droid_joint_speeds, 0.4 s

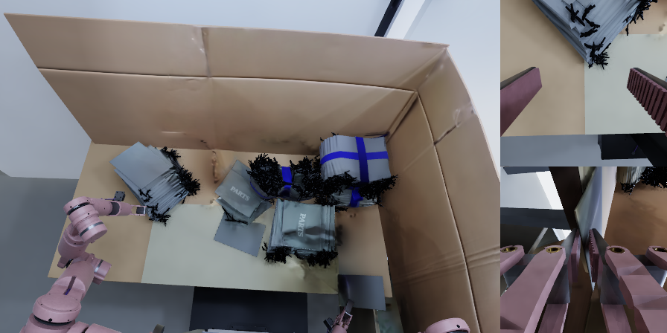R joints -112 105 23 -60 -85 106 41, 138 -361 8, 81 -50 -31, 27 -15 95, 9. L joints -110 -75 101 -142 -31 135 -50, 386 432 229, 28 -3 -96, -2 -100 2, 81. Camera 73 21 1264, 44 1 -90, 6 -100 1

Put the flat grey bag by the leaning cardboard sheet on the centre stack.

[-0.04, -0.08, -0.11, -0.34, -0.13, 0.20, -0.29, 1.00, 0.00, 0.00, 0.00, 0.00, 0.00, 0.00, 0.00, 0.00]
